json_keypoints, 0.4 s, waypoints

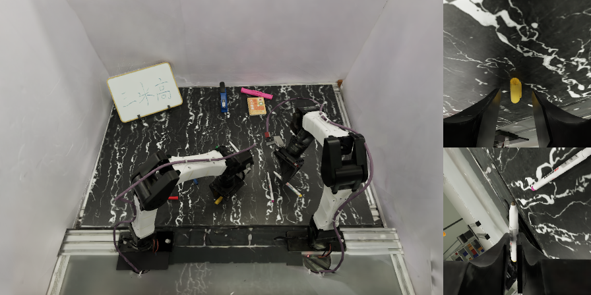R 198 -201 108, -47 53 -71, 47 -53 -71, 9. L 163 31 19, -1 0 -100, -67 -74 1, 38. Camera -170 0 954, 51 3 -86, 0 -100 -3
{"right": {"points": [254.3, -263.8, 193.0, 190.9, -193.0, 118.4, 204.5, -208.2, 98.0]}, "left": {"points": [164.0, 31.6, 139.4, 143.5, 9.9, 19.7, 182.1, 52.7, 19.2]}}

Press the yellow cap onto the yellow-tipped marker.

{"right": {"points": [254.8, -263.9, 192.8, 193.5, -196.2, 114.4, 202.9, -206.8, 100.3]}, "left": {"points": [162.1, 34.8, 129.7, 142.3, 14.4, 9.6, 181.1, 57.1, 9.8]}}
